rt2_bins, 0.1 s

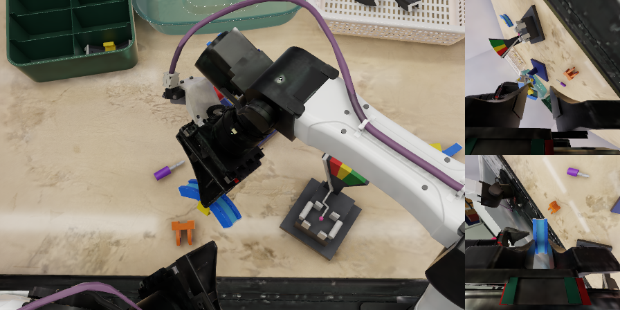R 176 37 187, -24 54 -80, 62 -56 -56, 30. L 83 51 165, 46 -58 -67, -27 63 -73, 49. Camera -2 -2 848, 33 1 -94, 1 -100 -1

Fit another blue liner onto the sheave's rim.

0 136 124 136 128 118 126 207 135 126 130 120 125 126 105
